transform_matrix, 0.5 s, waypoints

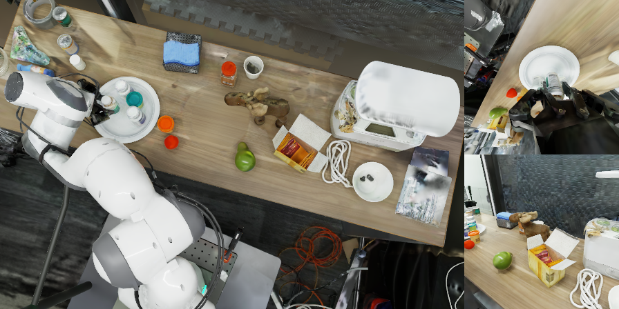R 399 421 97, 26 -23 -94, 64 77 -1, 41. Camera 253 -66 1317, 14 7 -99, 43 -90 0
matrix: -0.721 0.643 0.258 0.399 0.601 0.765 -0.229 0.421 -0.345 -0.010 -0.939 0.097; gripper: 0.041

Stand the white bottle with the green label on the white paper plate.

matrix: -0.721 0.641 0.261 0.397 0.604 0.767 -0.217 0.422 -0.339 0.001 -0.941 0.065; gripper: 0.001
